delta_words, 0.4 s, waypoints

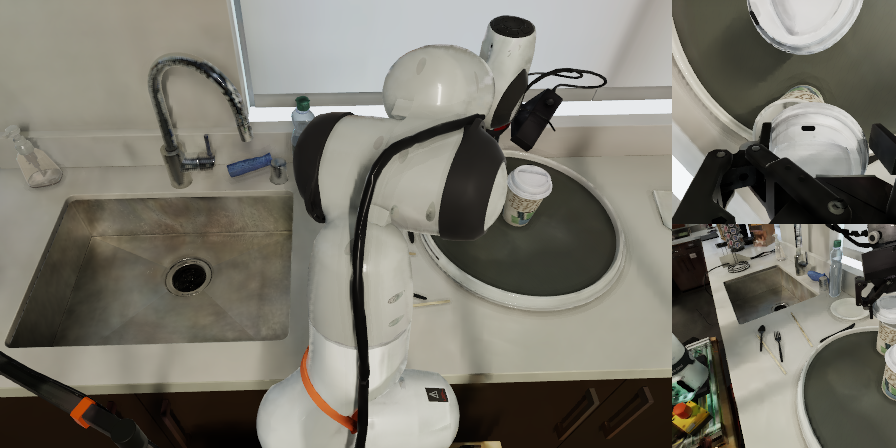R 316 747 830, 11 98 18, -58 21 -78, 82. Camera 913, 0 76 65, 100 0 0

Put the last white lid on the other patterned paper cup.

R right 5 down 18 away 12 tipnear 1 tipright 1 open 1
